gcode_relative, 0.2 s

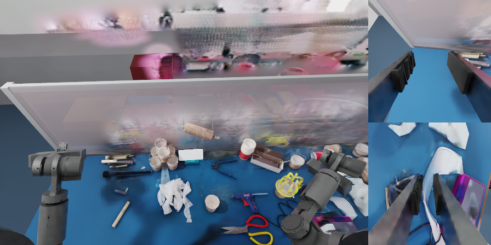R 446 -711 112, -3 -51 -86, -88 -39 26, 14. L 521 527 301, 64 34 -69, 27 -94 -21, 43. Base. Camera 59 0 960, 71 1 -71, 0 -100 -1

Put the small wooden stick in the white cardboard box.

T1 G91 G1 X6.5 Y22.3 Z-28.1 A10.9 B0.8 C-0.8 S14.4
T2 G91 G1 X0.0 Y0.0 Z0.0 A0.0 B0.0 C0.0 S42.4
